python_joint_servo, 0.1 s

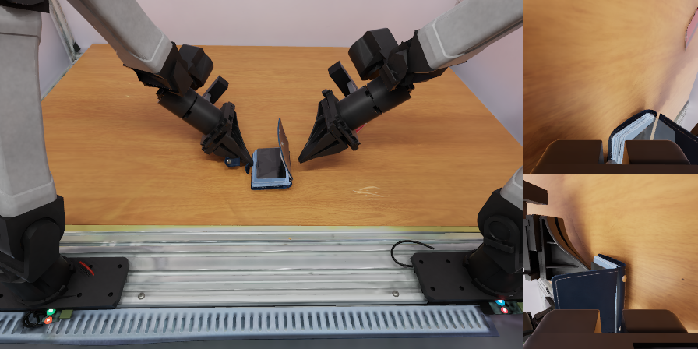R joints 24 94 42 -10 -42 37, 210 -66 53, 4 75 -66, -2 -66 -75, 0. L joints -25 114 55 -10 46 -35, 243 36 13, -8 -76 -65, 5 -65 76, 0. Camera -196 31 425, 70 -3 -71, -3 -100 2
right.servo_j([0.421, 1.644, 0.732, -0.180, -0.731, 0.644])
right.gripper.move(0.000)
left.servo_j([-0.443, 1.990, 0.960, -0.169, 0.805, -0.614])
left.gripper.move(0.000)

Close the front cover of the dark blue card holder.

right.servo_j([0.457, 1.645, 0.718, -0.123, -0.748, 0.710])
left.servo_j([-0.466, 2.005, 0.971, -0.142, 0.775, -0.630])
